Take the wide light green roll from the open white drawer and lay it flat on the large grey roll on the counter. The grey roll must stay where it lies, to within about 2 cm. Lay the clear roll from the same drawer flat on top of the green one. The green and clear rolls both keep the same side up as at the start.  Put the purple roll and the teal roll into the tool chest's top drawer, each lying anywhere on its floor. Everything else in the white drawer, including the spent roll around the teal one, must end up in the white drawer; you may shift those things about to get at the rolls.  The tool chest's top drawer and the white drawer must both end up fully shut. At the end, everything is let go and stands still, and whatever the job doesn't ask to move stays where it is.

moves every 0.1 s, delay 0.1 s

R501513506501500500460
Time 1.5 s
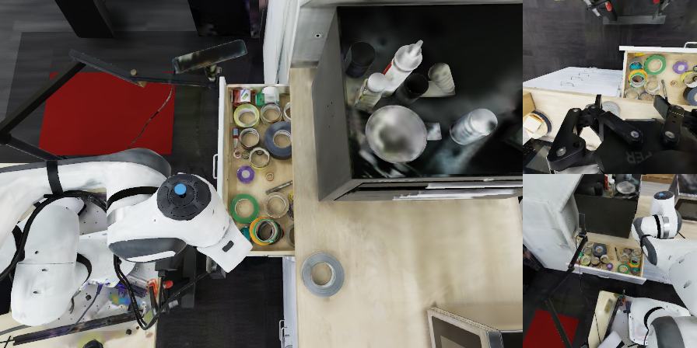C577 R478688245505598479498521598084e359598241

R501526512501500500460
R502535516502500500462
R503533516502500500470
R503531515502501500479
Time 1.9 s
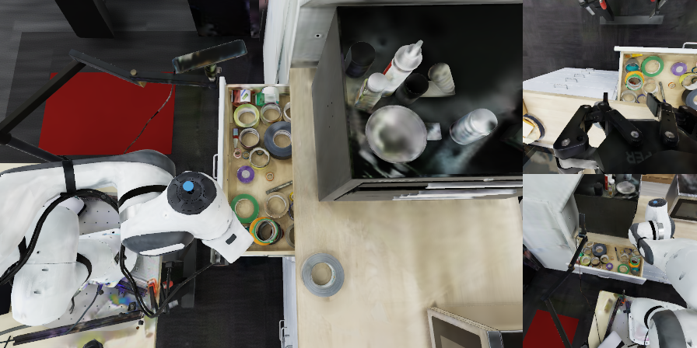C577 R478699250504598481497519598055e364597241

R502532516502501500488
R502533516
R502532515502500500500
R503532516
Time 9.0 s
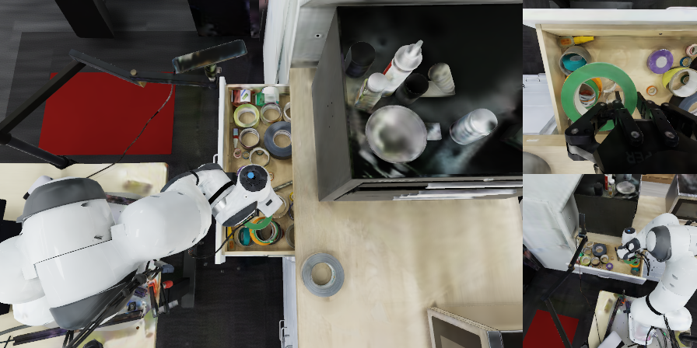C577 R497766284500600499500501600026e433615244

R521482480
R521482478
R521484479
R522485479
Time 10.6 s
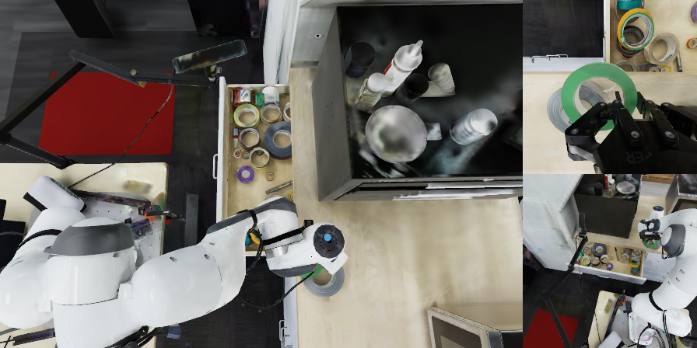C577 R538751245500600499500501600026e440621229

R524500478
R515500486
R512502489
R511504491
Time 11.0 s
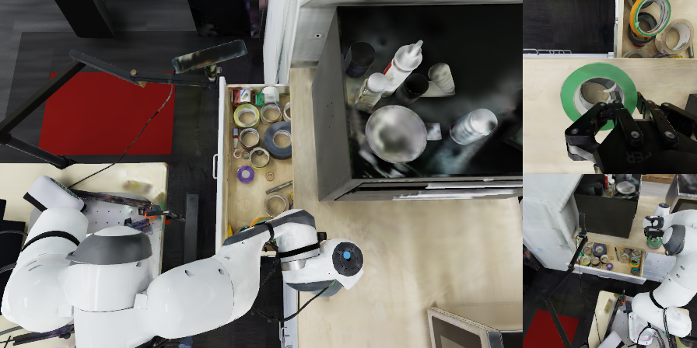C577 R545752239499600499500501600026e444627226

R513505488
R510504490
R505501495
R502502497
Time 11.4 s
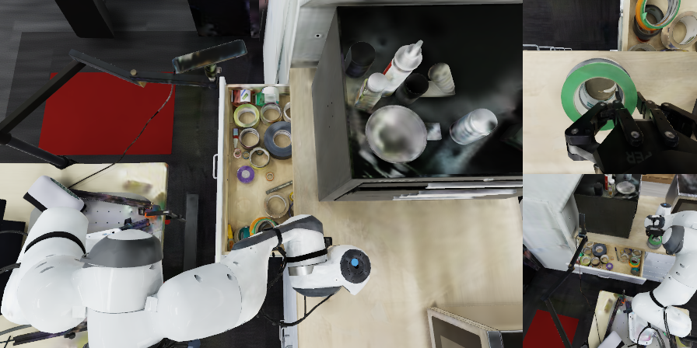C577 R549754235499600499500501600026e446630225

R501505498
R501508498
R502507498
R502506499
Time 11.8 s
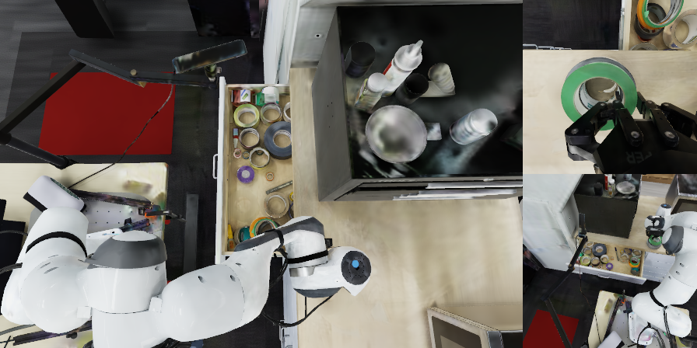C577 R549756234499600500500500600026e447632225

R502506498
R502504498
hold
hold
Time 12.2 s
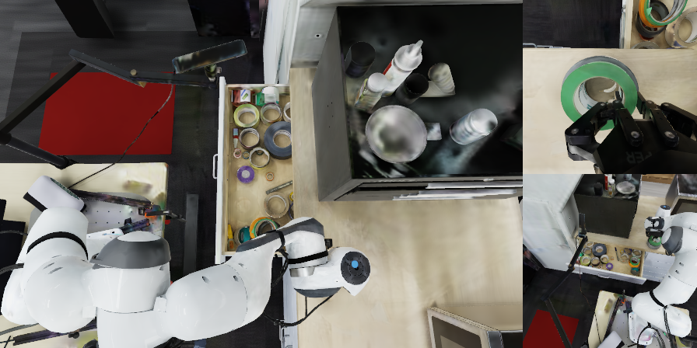C577 R550758234499600500500500600026e448633225

hold
hold
R499499500500500500516
R499499500500500500516
R499499500500500500516
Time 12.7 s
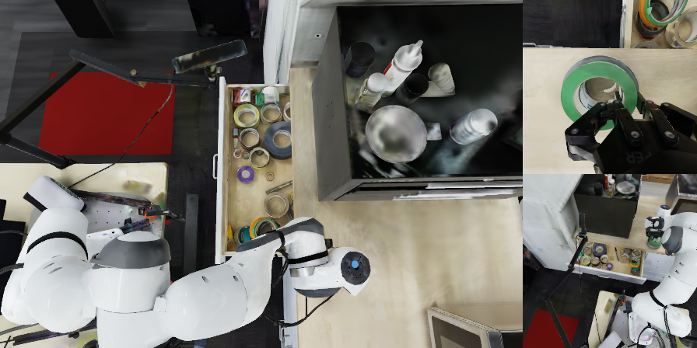C577 R550758234499600499500501600033e448633225

R499500500500500500509
hold
hold
hold
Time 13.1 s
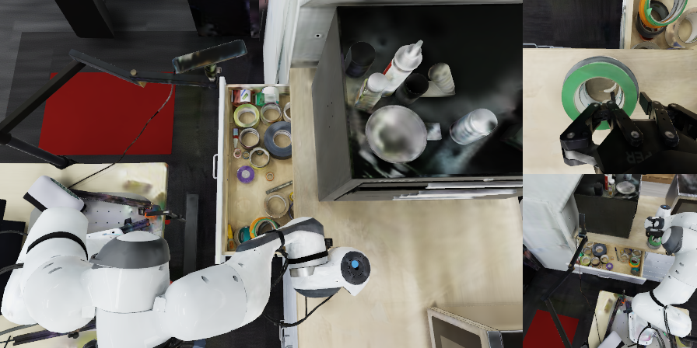C577 R550758234499600499500501600042e447631225

R498483503
R496467506
R488471519
R482490528
R481509532
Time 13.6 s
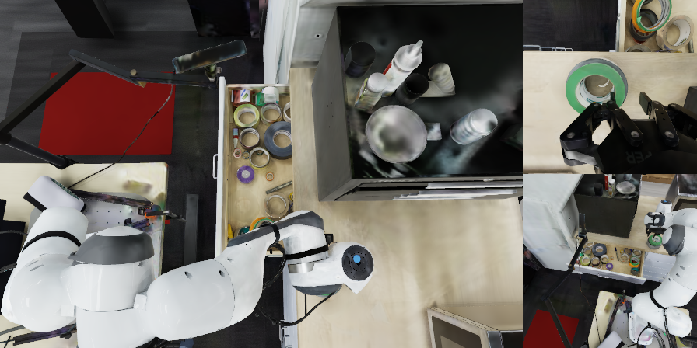C577 R546748241499600499499500600042e443626228

R484507530
R483505528
R483508529
R483513528500500500493
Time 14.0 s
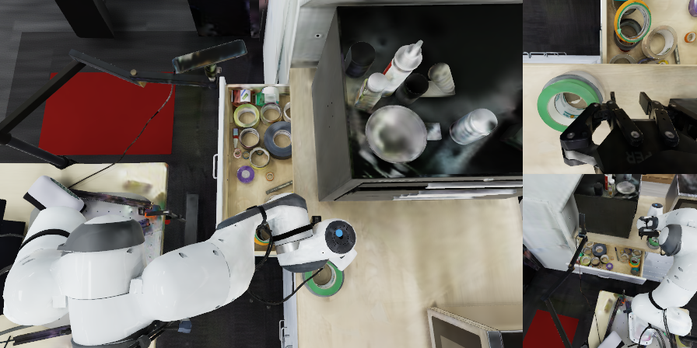C577 R539752253499600500499500600042e441623232

R484514527500500499493
R484515527
R484516527
R486518525
